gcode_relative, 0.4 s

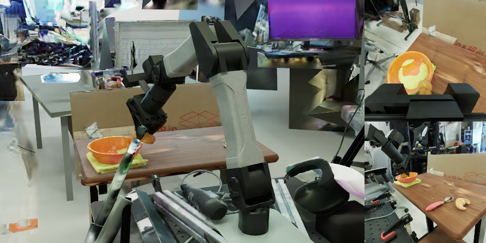R 475 135 83, 57 35 -74, 51 -86 -1, 30. Camera -768 369 501, 92 -26 -28, -27 -96 0

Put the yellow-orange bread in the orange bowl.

G91 G1 X4.8 Y45.7 Z7.5 A0.6 B-1.2 C-2.3 S0.0
